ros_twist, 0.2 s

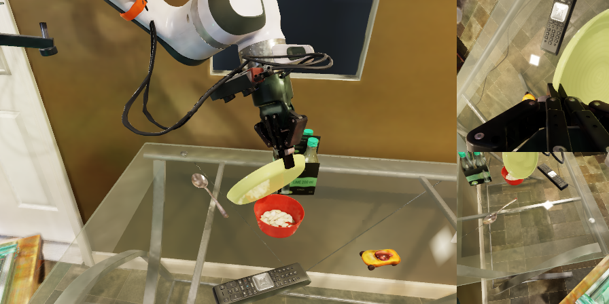R 629 27 230, 5 -48 -88, -17 86 -48, 3. Camera 341 -380 543, 33 79 -52, 93 -38 1

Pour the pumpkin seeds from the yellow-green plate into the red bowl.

twist: {linear: {x: -0.157, y: 0.134, z: -0.112}, angular: {x: 0.84, y: 0.27, z: 0.57}}
gripper: {position: 0.000}
